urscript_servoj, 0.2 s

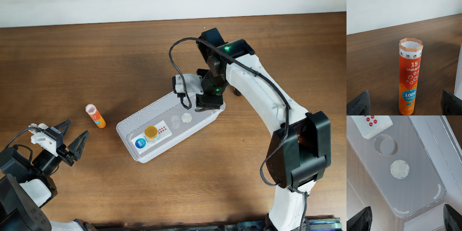R joints 20 116 99 -68 -15 -68, 374 -63 125, -1 28 -96, 100 2 -1, 61. L joints 40 95 18 45 72 29, 306 291 113, 81 -57 -15, -57 -82 3, 63. Camera 36 25 893, 36 -1 -93, -5 -100 0
servoj([0.3518, 2.0240, 1.7323, -1.1880, -0.2607, -1.1827]) # right
rq_move(98) # right
servoj([0.6903, 1.6524, 0.3127, 0.7780, 1.2653, 0.5077]) # left
rq_move(93) # left

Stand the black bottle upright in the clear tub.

servoj([0.2630, 1.9013, 1.6122, -1.0862, -0.3380, -1.0087]) # right
rq_move(95) # right
servoj([0.7161, 1.6160, 0.3186, 0.7066, 1.3157, 0.5714]) # left
rq_move(91) # left
